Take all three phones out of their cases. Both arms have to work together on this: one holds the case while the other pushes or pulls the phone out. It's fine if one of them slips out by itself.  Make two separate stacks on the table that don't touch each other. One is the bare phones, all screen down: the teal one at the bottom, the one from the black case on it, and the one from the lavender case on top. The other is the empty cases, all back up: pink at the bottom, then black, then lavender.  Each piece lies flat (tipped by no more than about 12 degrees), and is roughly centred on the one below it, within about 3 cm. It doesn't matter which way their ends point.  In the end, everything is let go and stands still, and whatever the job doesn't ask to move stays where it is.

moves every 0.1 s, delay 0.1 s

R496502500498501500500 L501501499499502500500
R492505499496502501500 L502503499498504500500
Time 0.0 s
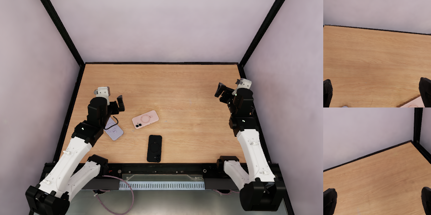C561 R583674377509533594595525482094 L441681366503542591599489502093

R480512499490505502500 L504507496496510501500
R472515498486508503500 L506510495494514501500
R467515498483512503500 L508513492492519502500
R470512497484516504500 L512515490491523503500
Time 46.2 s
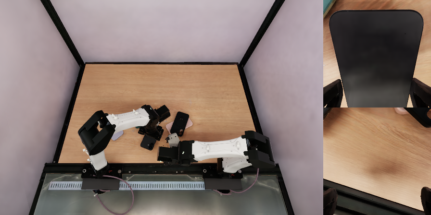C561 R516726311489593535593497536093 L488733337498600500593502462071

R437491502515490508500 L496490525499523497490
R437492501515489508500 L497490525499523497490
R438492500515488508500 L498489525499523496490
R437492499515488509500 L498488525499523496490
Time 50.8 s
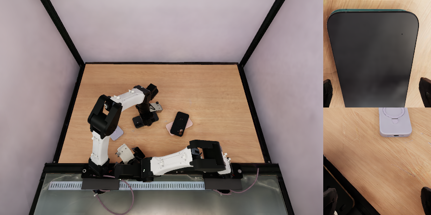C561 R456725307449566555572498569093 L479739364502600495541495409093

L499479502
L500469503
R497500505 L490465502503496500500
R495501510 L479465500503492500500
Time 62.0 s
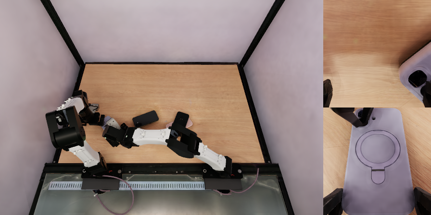C561 R438734342456576548571497571077 L404740354500600499600500497094

R499503500497501500490 L500508495497499501500
R499503500497501500490 L500508495497499501500
R499503500 L500508495498499501500
R498503500 L500508495498499501500
R498503500 L500508495498499501500
R498503499 L500508495497499501500
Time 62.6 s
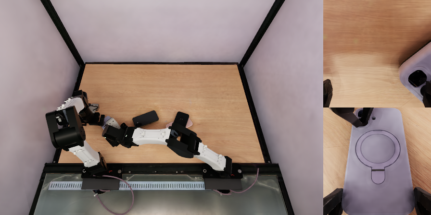C561 R438734342456576547571497571077 L404740354500600499600500497094

R499503499 L500508494497499501500
R499503499 L500508494497499501500
R499503500 L501508494497499501500
L501508494497499501500
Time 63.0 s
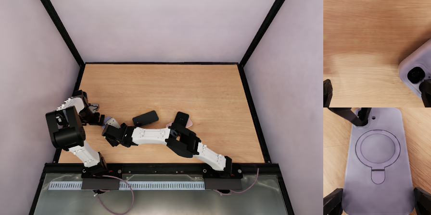C561 R438735342457578546572499570077 L404740354500600500600500497094

L500508494497499501500
L500508494497499501500
L500508494497499501500
L501508494497499501500
L502502500498499500500
L504496505499499500500
L505490507
L506483508
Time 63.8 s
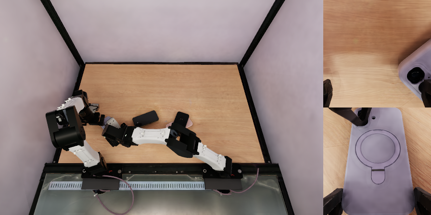C561 R437735342457578546572499570076 L405740355499600499600501497094

L506474505
L507466503
R499494499 L500461503
R500489499502500501490 L493457504
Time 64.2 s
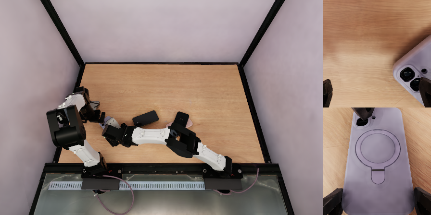C561 R437735342457577546572499570076 L406736357498600498600502497094

R500479499 L481458510
R500469499503500502490 L474462513
R501464500503500502490 L479474506
R500460500503500502490 L490487499498501497500
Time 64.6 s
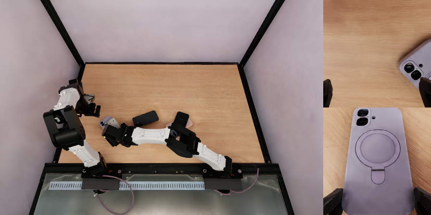C561 R438735342457578546572499570076 L400725362497600501600503499094

R511452501503502503490 L501495493497502497500
R521443501504503504490 L503495493498501497500
R536447502504505505490 L503496495499499498500
R546453501505507505490 L505496495499498498500
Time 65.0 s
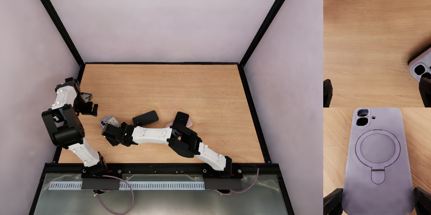C561 R440731341458579546572498570076 L398724362498600499600502499094

R551464504505508506490 L506497496500496499500
R534473507505508507490 L506497497500497499500
R534477510505509507490 L510498495500493499500
R535476511506510508490 L514500492500489499500
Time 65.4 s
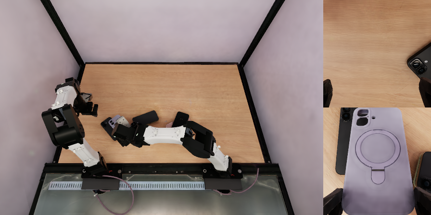C561 R454726339460578548573496568076 L398724362498600499600502500094

R545477509506511508490 L520501490501486499500
R535473509505509508490 L516498493502489499500
R532470511506509510490 L516495496504486500500
R534473511506510510490 L517495498505484501500
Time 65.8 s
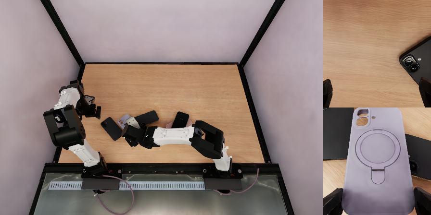C561 R465726340463578551577495564076 L403726358499600495600501509094

R546480509506511508490 L523498495504482500500
R537480508505509507490 L518497496504485500500
R535478509506509508490 L517497497504484500500
R536479509506510508490 L517498497504482500500
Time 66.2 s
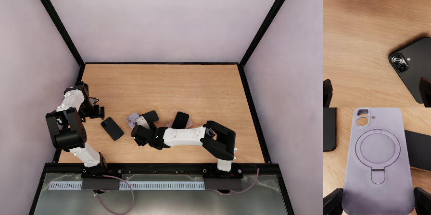C561 R477724340463575554580496560076 L408727356499600495597502522094

R547483508506511506490 L522499495504481500500
R538483508505510506490 L518497497504485500500
R537482509505510506490 L517497497505483500500
R539484509505509507490 L518498497505482500500
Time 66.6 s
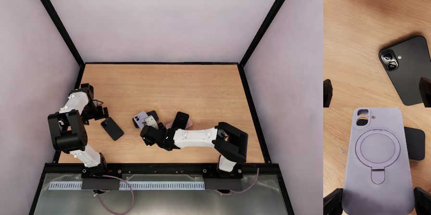C561 R487723341465574557583496555076 L413729355498600495594503533094

R549488507505510505490 L522500495504480499500
R540488507505509505490 L518498497504484499500
R538486507506509505490 L517498498504483499500
R540489507506509505490 L518499496504482499500
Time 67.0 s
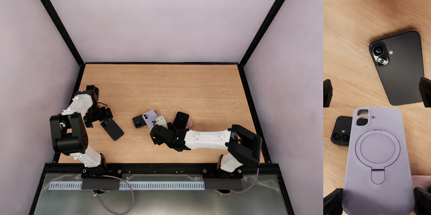C561 R498722341467573560586497551076 L418730353498600495589504546094

R551493506505510504490 L523500494504481499500
R541492506505509504490 L518499496504485499500
R539490506505509504490 L517500497504484499500
R541493505505509503490 L515502498504484499500
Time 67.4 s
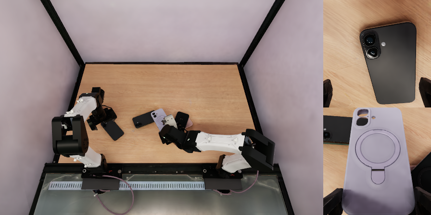C561 R509721342468571563589498546076 L423731351498600495582504557094

R552497504505510502490 L518505496503483499500
R543496505505509502490 L515503497503487499500
R543498504505508501490 L510506500504490499500
R545503503504508499490 L505510502504493499500
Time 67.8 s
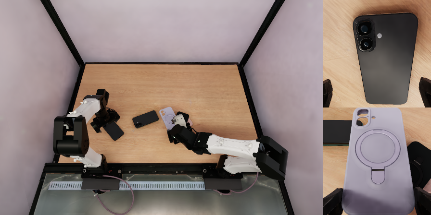C561 R520719343470568567591501540076 L427734350498600495575505566094

R547508502503508498490 L504511502504495499500
R537514501503506498490 L504511503503496499500
R524521501503503498490 L504509503503497499500
R515522500502502497490 L503507502502498499500
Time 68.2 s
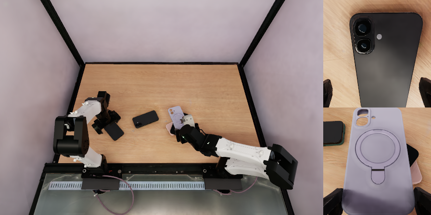C561 R530721343474567570594501534076 L427737350498600497573503569094

R509520501 L503508501
R503513503503501501490 L503507501
R502513504504501502490 L503508500
R504509503503501502490 L503506499
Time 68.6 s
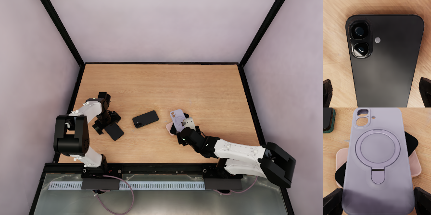C561 R532728343476568569594498534076 L427739350498600498572503569094

R503507503504501502490 L503504500
R503505503504502503490 L503504500
R503508502503501502490 L503504499
R504509501503501501490 L503505499
